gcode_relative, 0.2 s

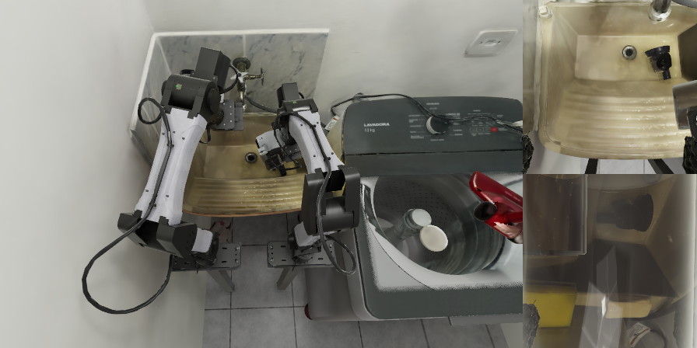R 307 -113 345, 27 -3 -96, 92 31 25, 84. L 274 87 510, 47 0 -88, 0 -100 0, 94. Camera -184 -5 1088, 47 -3 -88, -3 -100 1

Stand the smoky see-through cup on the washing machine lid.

T1 G91 G1 X-10.2 Y-14.5 Z17.0 A-4.4 B0.1 C-2.9 S59.6
T2 G91 G1 X9.4 Y-15.3 Z-16.8 A0.2 B1.5 C0.1 S94.0
